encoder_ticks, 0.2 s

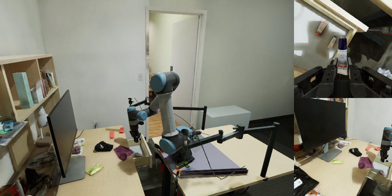R joints -244 -77 130 -134 -92 88, 289 -298 34, -10 12 -99, -47 87 15, 18. Camera 556 931 813, -27 -91 -30, -96 29 0
-723,1175,3522,521,1000,3054,18

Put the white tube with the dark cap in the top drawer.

-751,1306,3491,428,1023,3127,0
